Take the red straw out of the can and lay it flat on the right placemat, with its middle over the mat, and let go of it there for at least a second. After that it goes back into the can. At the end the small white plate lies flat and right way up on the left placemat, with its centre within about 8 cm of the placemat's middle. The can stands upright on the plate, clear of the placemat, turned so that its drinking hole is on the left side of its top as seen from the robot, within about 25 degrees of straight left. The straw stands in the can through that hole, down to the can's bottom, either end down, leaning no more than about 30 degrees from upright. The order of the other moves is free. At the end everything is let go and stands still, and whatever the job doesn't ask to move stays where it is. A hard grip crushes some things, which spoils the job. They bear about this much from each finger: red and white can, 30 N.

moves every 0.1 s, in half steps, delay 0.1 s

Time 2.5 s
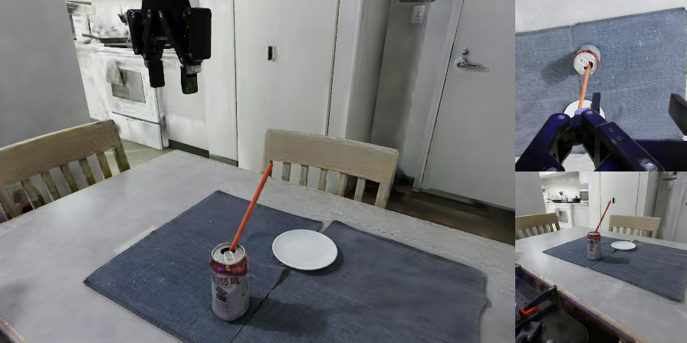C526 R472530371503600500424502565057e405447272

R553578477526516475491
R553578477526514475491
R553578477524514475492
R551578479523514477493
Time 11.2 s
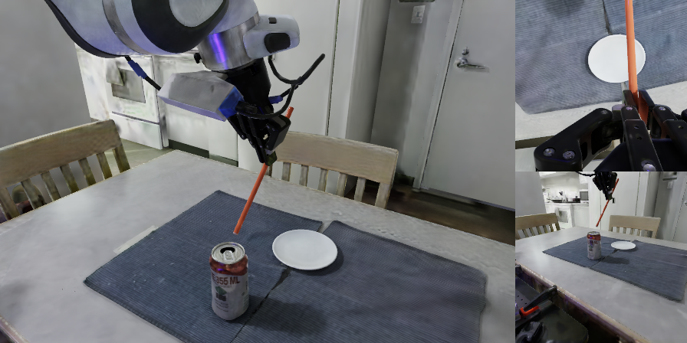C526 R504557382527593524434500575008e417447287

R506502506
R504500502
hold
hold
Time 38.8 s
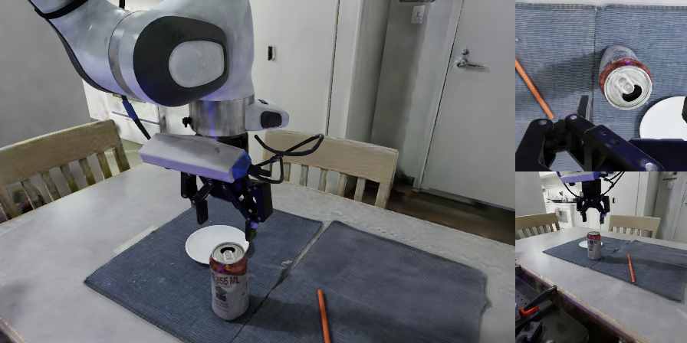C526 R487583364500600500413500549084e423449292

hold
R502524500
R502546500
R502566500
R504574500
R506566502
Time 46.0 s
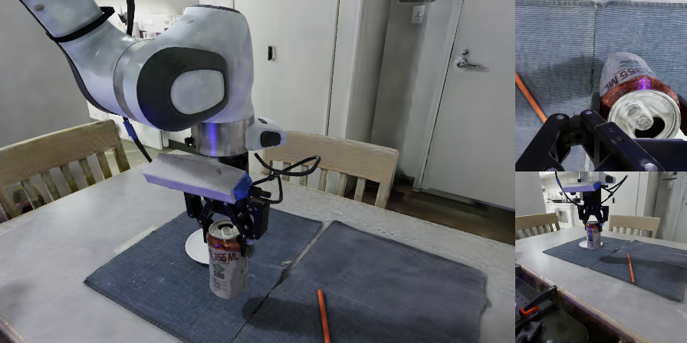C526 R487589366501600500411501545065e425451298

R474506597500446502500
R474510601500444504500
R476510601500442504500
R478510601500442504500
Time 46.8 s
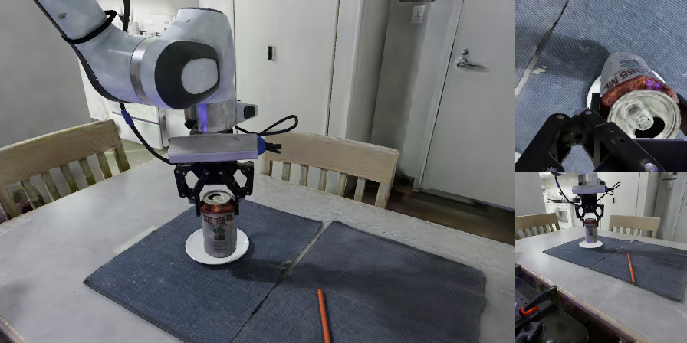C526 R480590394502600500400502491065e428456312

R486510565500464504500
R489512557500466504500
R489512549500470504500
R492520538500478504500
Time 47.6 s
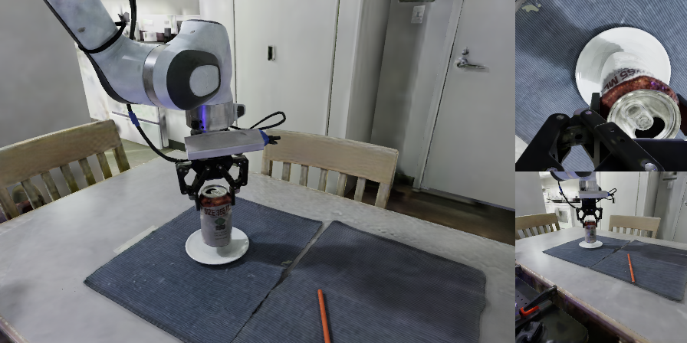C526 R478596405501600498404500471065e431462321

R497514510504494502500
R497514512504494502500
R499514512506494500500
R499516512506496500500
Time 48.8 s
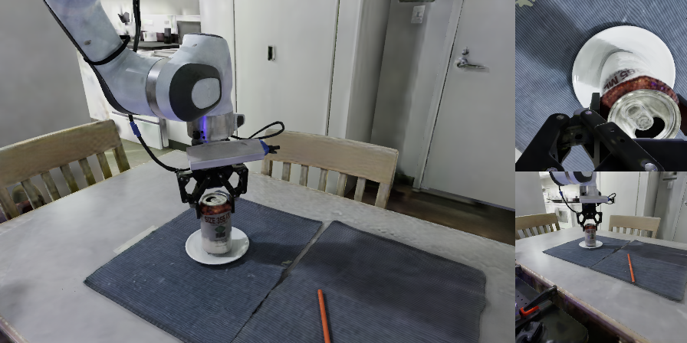C526 R478600406500600498405500468065e432464323

hold
hold
hold
hold
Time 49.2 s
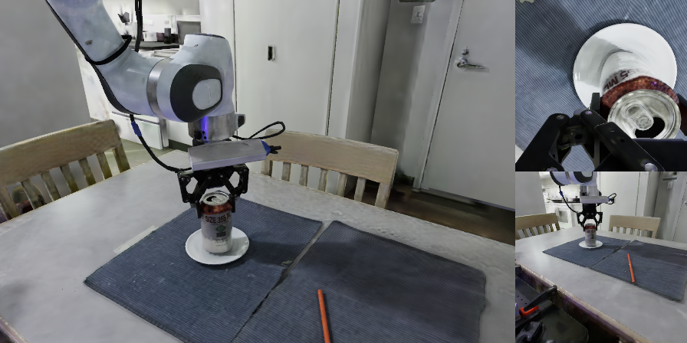C526 R478600406500600499405500468065e433464323

hold
hold
hold
hold
R500500498500500500519
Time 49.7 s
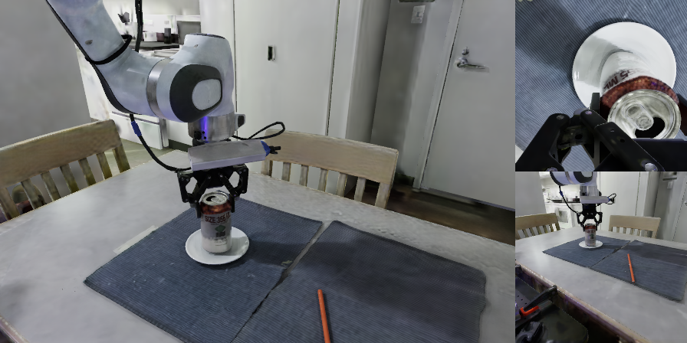C526 R478600406500600500405499468065e433464323

R500500498500500500519
R500500498500500500517
R500500498500500498508
hold
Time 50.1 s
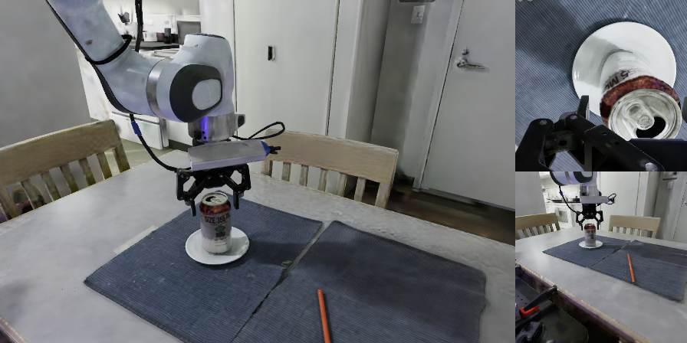C526 R478600406500600500405499468084e433464323

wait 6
R500454496
R500406496
R520400473490504499494
R537408446480508499494
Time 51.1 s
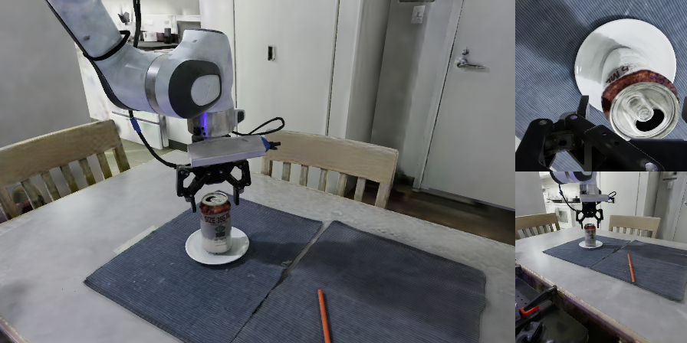C526 R478594407500600500405500468083e432462321

R539438444480508497495
R548474437476510497491
R550500431472512496491
R559514425466514496491
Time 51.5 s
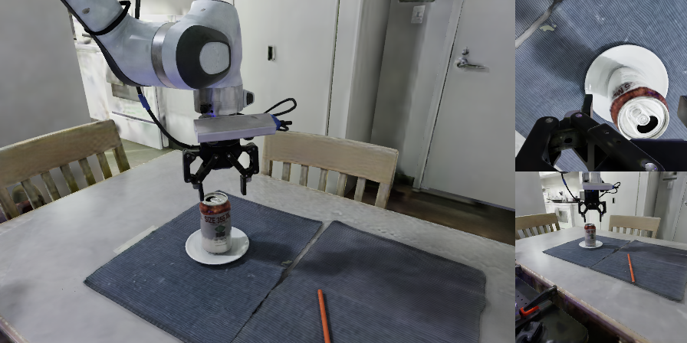C526 R484588398501600491404498471070e431460317

R549512443472512496500
R555516445472514496491
R559516443470514496491
R566518434466516496493
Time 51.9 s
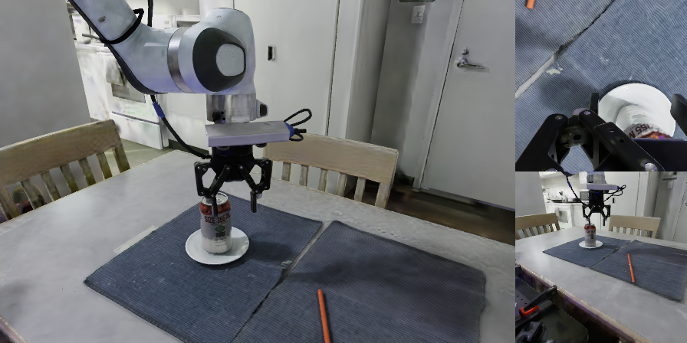C526 R491591388502598478403497477059e433462319

R557512447472512496500
R559514447472512496492
R561514444470514494491
R568516434468516494492
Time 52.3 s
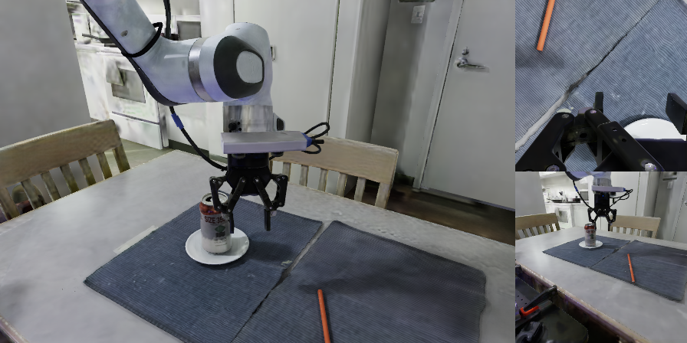C526 R498594379502594466402495482051e436465322

R557512447472514494500
R559512445472514496491
R562512442470514496491
R568514434466514494492
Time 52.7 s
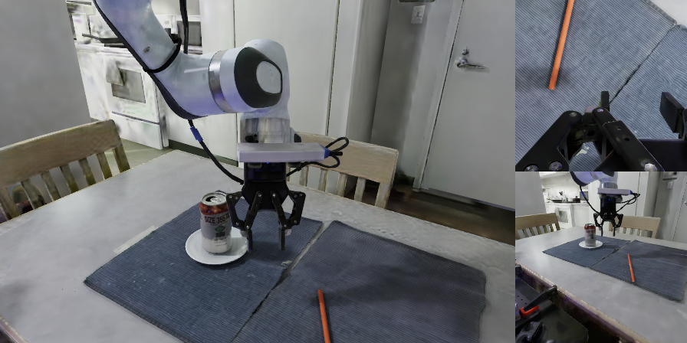C526 R505597370501589455401495488041e440469326

R557510447472512494500
R559512447472512494491
R561512444470514494491
R568512434466516494493
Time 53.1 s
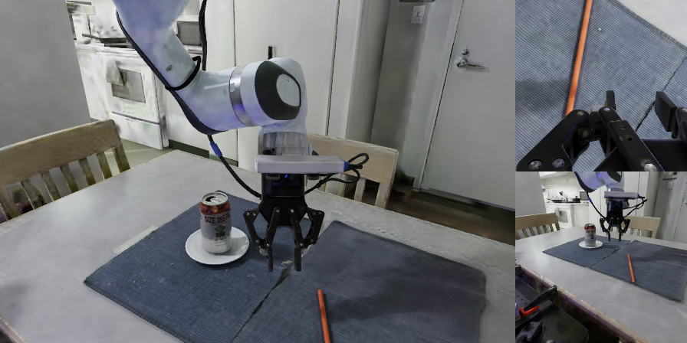C526 R513600361500583444400496493032e444475329

R557510447472514494500
R559514447472514494493
R555516451472512494492
R555514453472512494492
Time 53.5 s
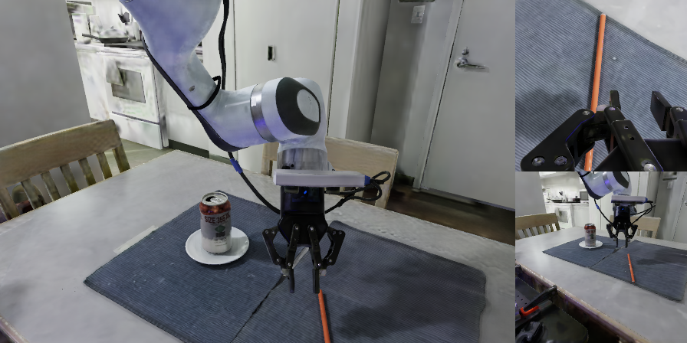C526 R520603352498576435400497499025e448481333

R551512457474512494500
R538506472480510497500
R529510484486508497500
R520510493490506497500
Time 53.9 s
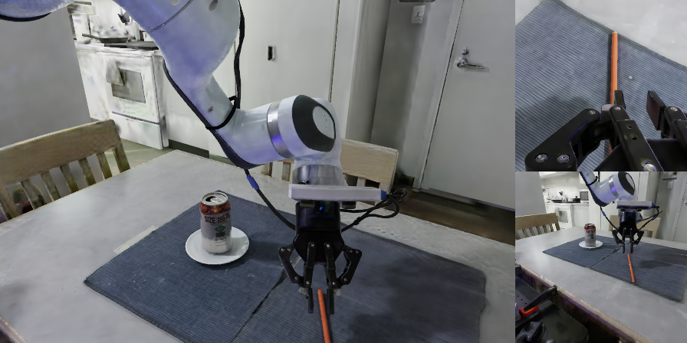C526 R525607347497570429400498503025e451488335

R516512495492504498500
R512510495492504498500
R512510495492504498500
R512510495492504498500
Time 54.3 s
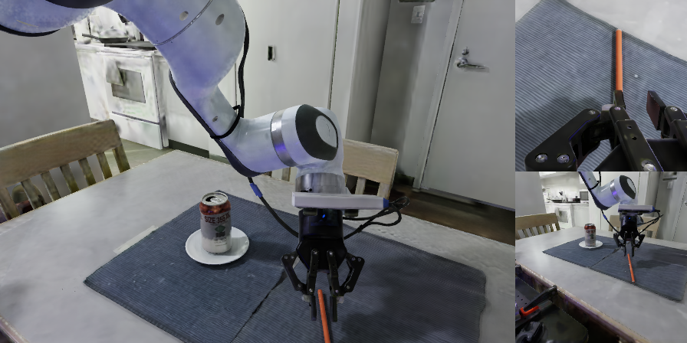C526 R525610346497569428400498503025e452491336

R514510495494506496500
R514510495494506496500
R514504495494504498500
R512500497496504498500
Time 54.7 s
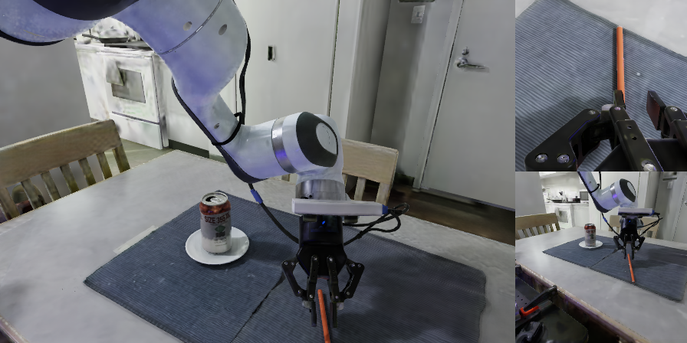C526 R526612346496568427400499504025e453493337

R512496499496504498500
R510492499
R510492501
R510492499
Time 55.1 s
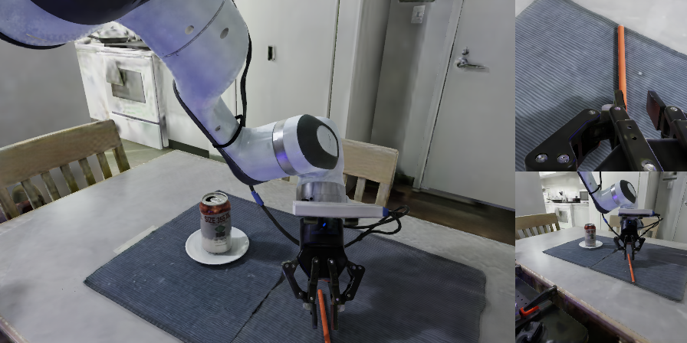C526 R526613346497568427400499504025e453493337

R508492498
R504496498
hold
hold
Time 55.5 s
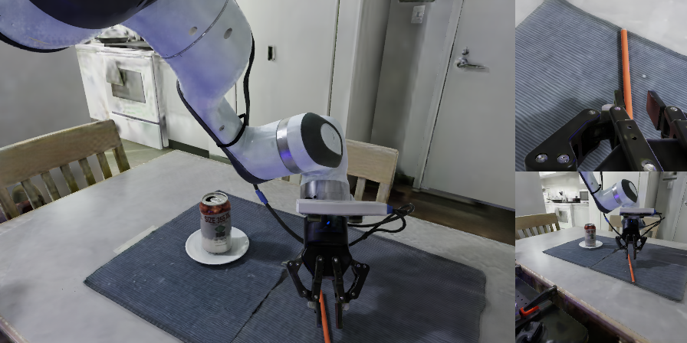C526 R528612345496567426400500505025e454494337

R496502502
hold
hold
hold
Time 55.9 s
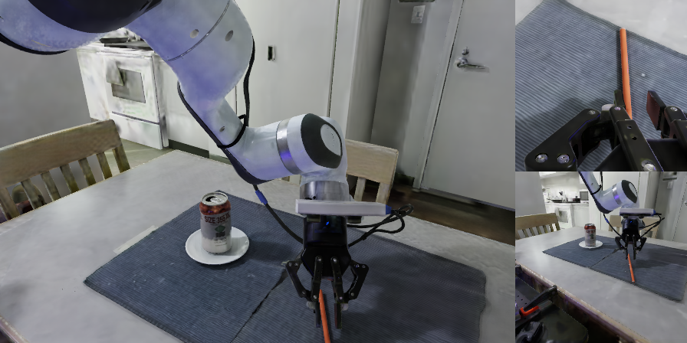C526 R527612345496567426400500505025e454495337

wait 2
R500510498
R500518496
R500524496
R500524496
R502524500
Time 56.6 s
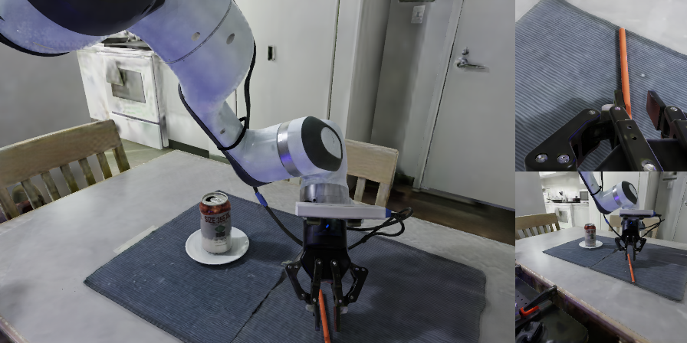C526 R527614344495566425400499506025e455495337

R504524502
R506526504
R508528504
R508528504
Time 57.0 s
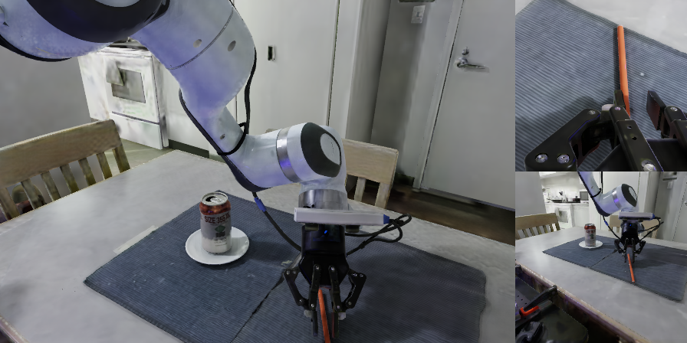C526 R526616344495566425400499506025e455497338

R508524504
R508518506
R508514506
R508510506
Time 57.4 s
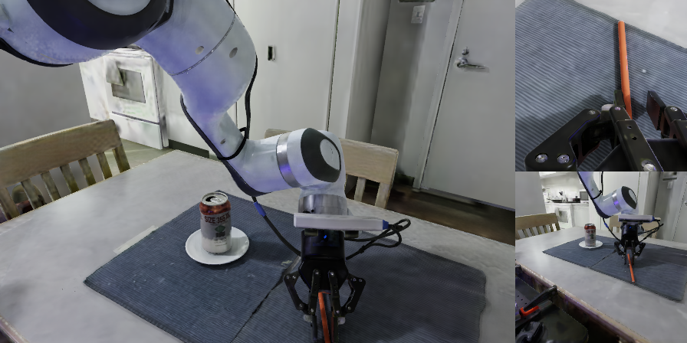C526 R526618344495565425400499506025e455498338

R508510506
R508510506
R506508504
R504506502
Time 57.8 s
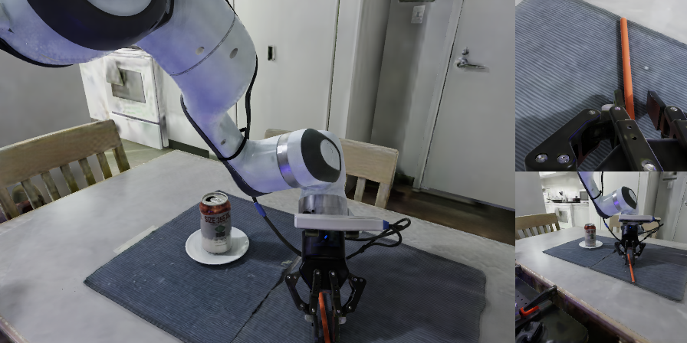C526 R527618344496567425400499505025e456498338

R502504500
hold
hold
R500502500500500500475
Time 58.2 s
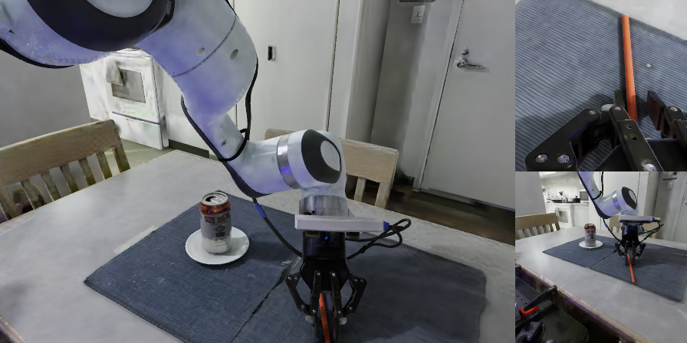C526 R527619345496567426400500505025e456498338

R500502500500500500475
R500502500500500500477
R498502500500500500487
R498502500500500500492
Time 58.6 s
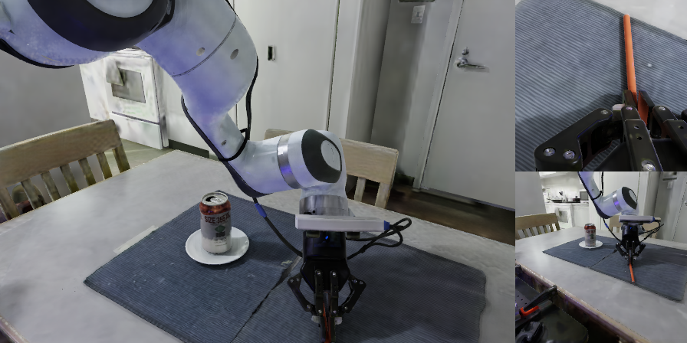C526 R527619345496567426400500505008e456498338

R498502500500500500493
R498502500500500500492
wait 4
R498482500
R498462500
R498442500
R498422498
R496426496
R492436492
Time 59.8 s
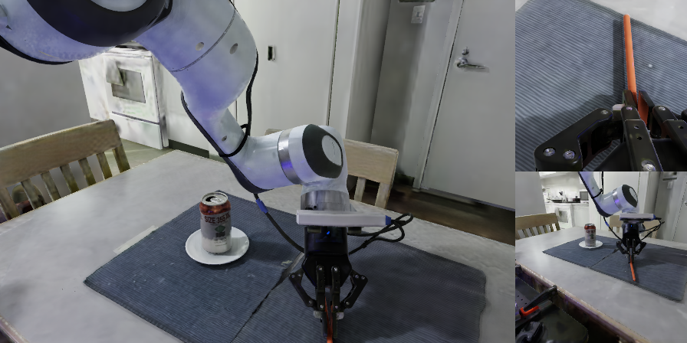C526 R529615346497568427400501506008e455496337

R489452487
R487462485496498504493
R489472487496498504493
R492480492
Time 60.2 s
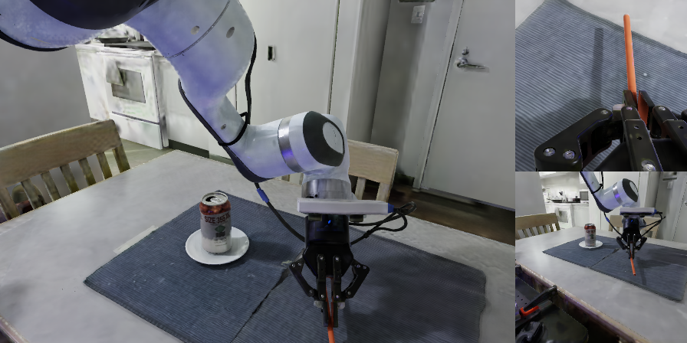C526 R527610345496567426400500506008e454493336

R498488496
R500496498
hold
R504502500
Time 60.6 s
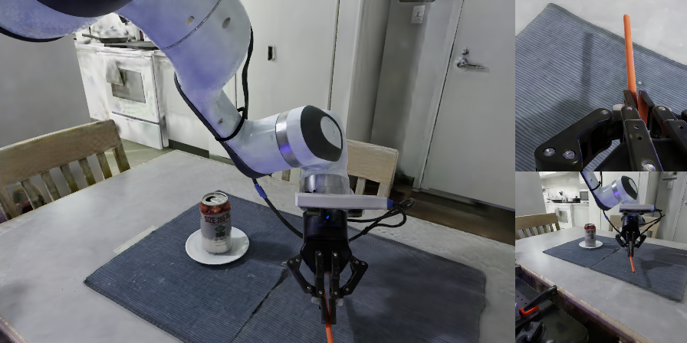C526 R527608344496567426400500505008e453491336

R504502502
R504502502
R504502502
R504502502
R504502504
R504502504
R504502504
R482480533516498501493
R460456562530496500493
R439434588546496501493
R416418599554496503493
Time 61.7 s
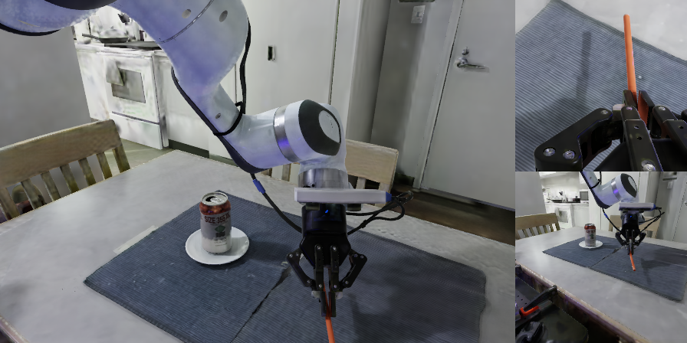C526 R526605351499572431400501503008e451486334

R402410598558496505493
R398410592560496506493
R399416588560498506493
R399420584560498506493
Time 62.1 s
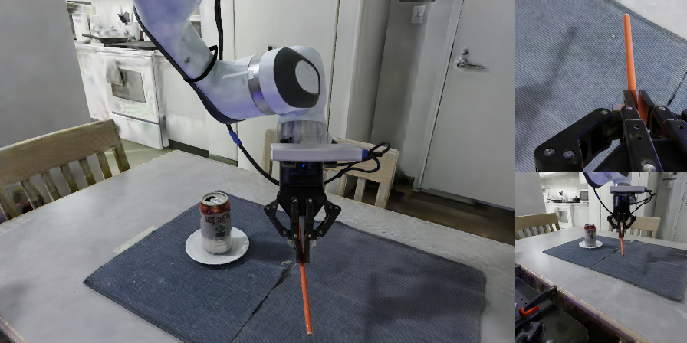C526 R515591367500588453400499499008e443472325

R401424584558496505493
R403424584558496505493
R405424586558496505493
R409422587558496505493
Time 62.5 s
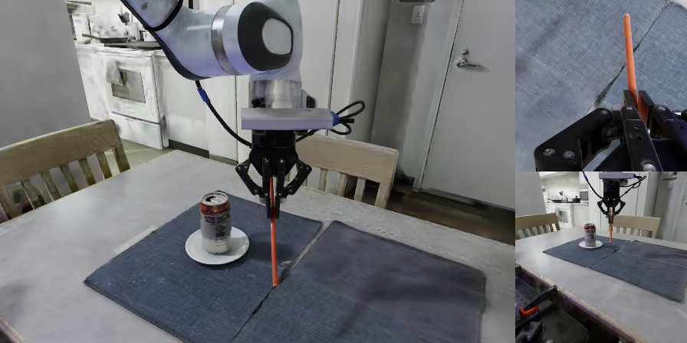C526 R503580382499598478400498496008e435460315

R411420585556496505493
R415420583556496505493
R417420583556496503493
R419420583556498503493
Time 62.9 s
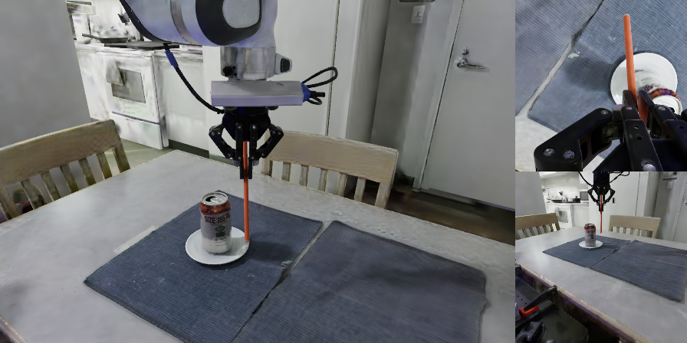C526 R492567398497600505400498492008e428454306

R419420583556498503493
R421418583556498503493
R430432570548498503493
R443450553540498500493
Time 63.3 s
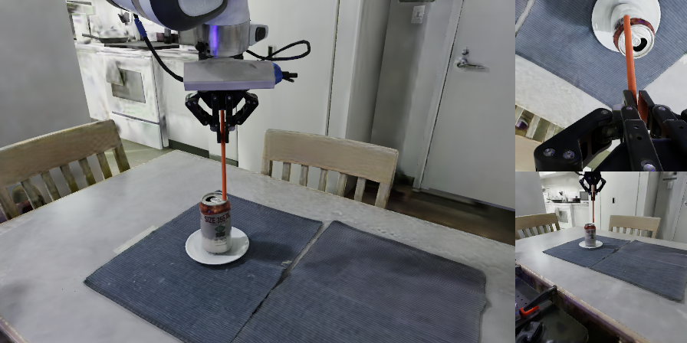C526 R480555412495595532401498489008e423451300

R456466537530500500493
R473482520522502499493
R484502505514502501493
R492516496510502501493
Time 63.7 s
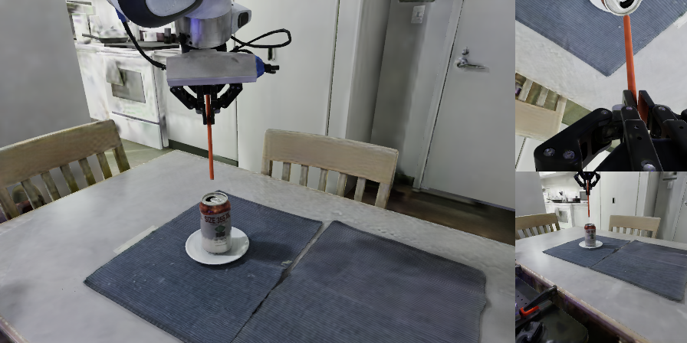C526 R475551417494590542401500487008e420450297

R494524492508502500493
R496524494506504500493
R496520496506504500493
R498520498504504500493
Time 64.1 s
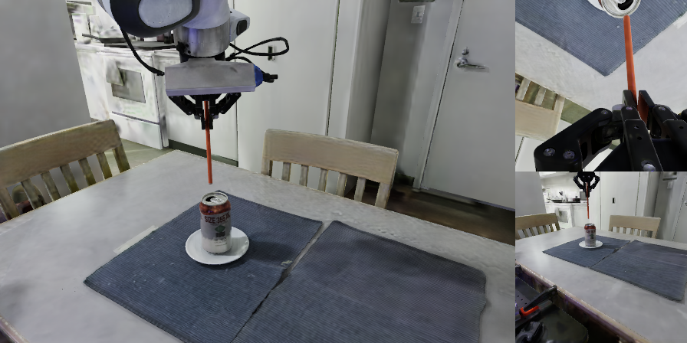C526 R475554416494590544401500487008e420450297

R498520498
R500522498
R500520500504504500493
R500516502504504500493
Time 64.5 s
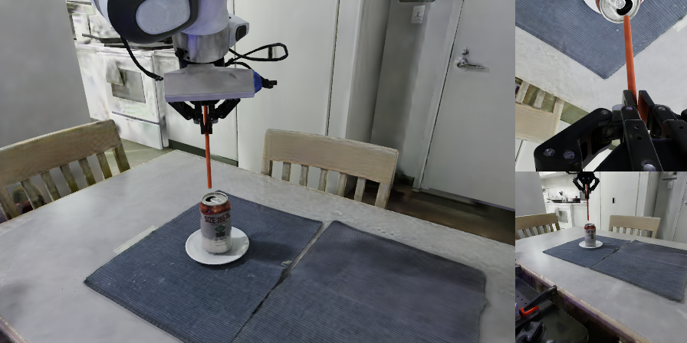C526 R474556415494590543401499487008e420450297

R500512504504504500493
R500508506504504500493
R502508506506504500493
R502508504
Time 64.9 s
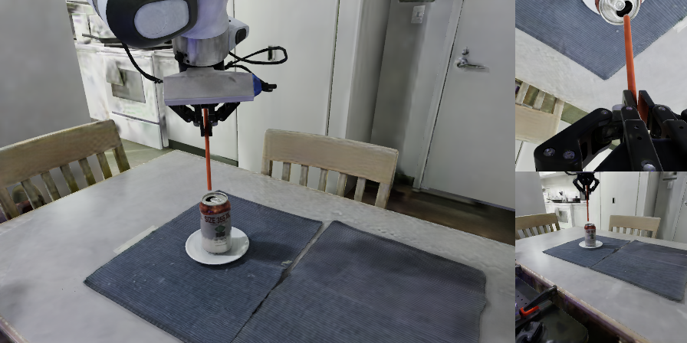C526 R474557415494589545401499488008e420450297

R502506502
hold
hold
hold
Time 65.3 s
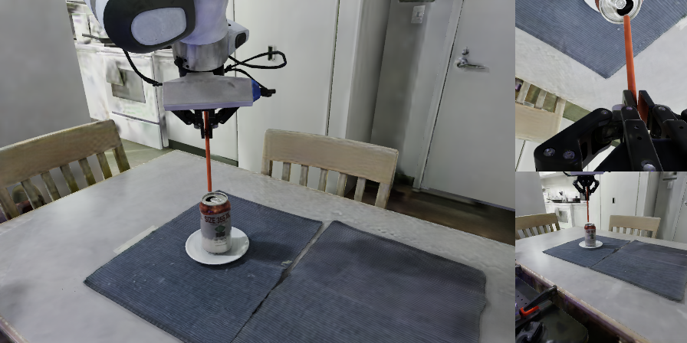C526 R474558416494589546401500489008e420450298

hold
R500502498
R498506496
R498514494
R498520492
R500522492
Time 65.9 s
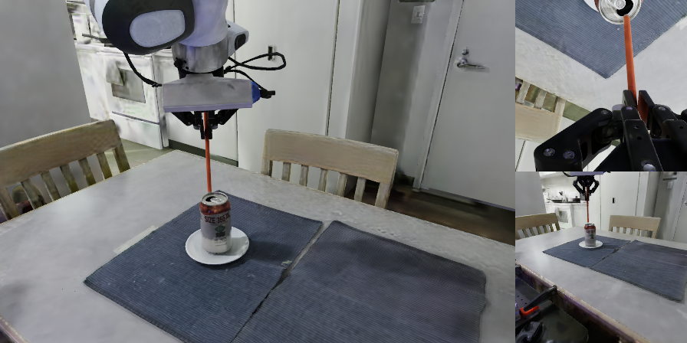C526 R474559415494589546401500489008e420450298

R500524492
R502520494
R502518494
R502518494
